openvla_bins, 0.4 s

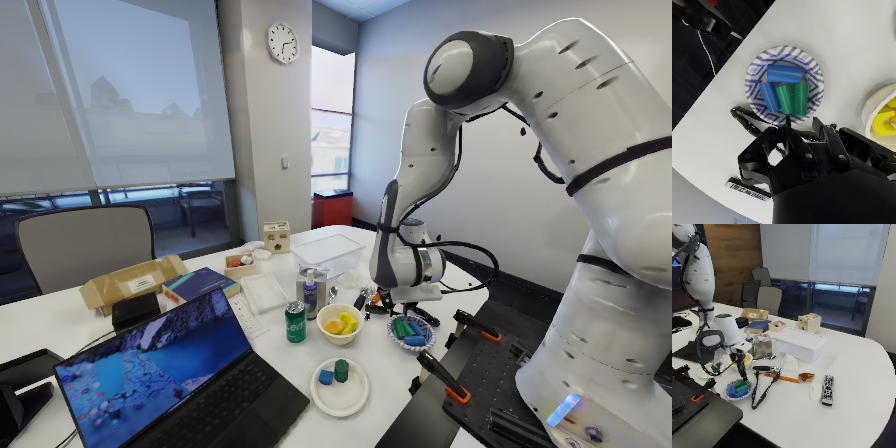R 207 296 777, 3 89 46, -100 5 -4, 44. Camera 612, 3 -94 -34

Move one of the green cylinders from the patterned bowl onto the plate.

128 130 125 128 128 128 126
